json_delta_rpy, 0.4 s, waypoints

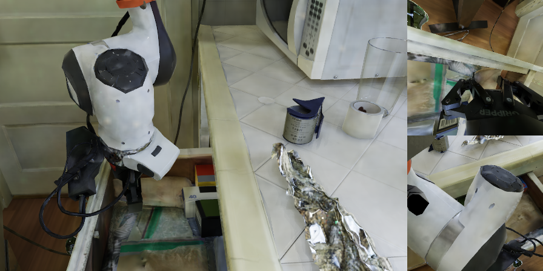R 337 -81 -163, 3 32 -95, 23 92 32, 61. Camera 214 -592 319, 42 72 -55, 86 -51 0

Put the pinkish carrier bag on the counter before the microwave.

{"arm": {"position": {"x": -1.8, "y": -1.7, "z": 6.7}, "rotation": {"roll": 0.3, "pitch": 0.4, "yaw": 0.0}, "grip": 0.24}}
